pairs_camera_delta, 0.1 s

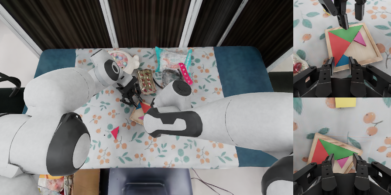R 23 97 826, -29 40 87, 1 91 -41, 39. L -49 26 877, 52 67 53, -60 73 -33, 30. Camera 840, 0 -41 -91

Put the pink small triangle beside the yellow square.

R: position x=-21 y=-1 z=+2 rotation rx=+0.1 ry=-0.2 rz=+0.6 grip=-1 | L: position x=+1 y=+3 z=+5 rotation rx=+0.1 ry=-0.3 rz=-0.1 grip=+1
